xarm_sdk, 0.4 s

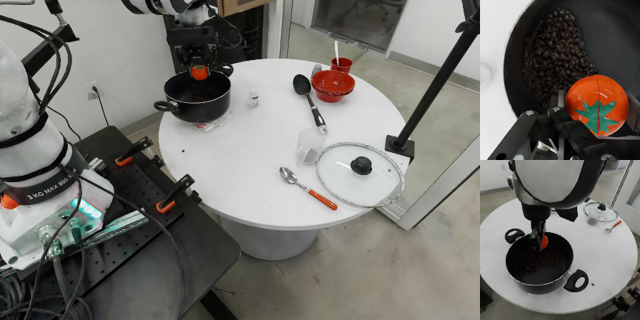R 513 202 162, 0 -1 -100, -71 70 -1, 57. Camera 58 -464 602, 45 48 -75, 70 -71 -4
arm.set_servo_cartesian([512.8, 202.4, 161.6, -179.6, -0.1, -134.4])
arm.set_gripper_position(554)

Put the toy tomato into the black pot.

arm.set_servo_cartesian([512.3, 203.5, 99.2, -180.0, 0.0, -134.5])
arm.set_gripper_position(169)
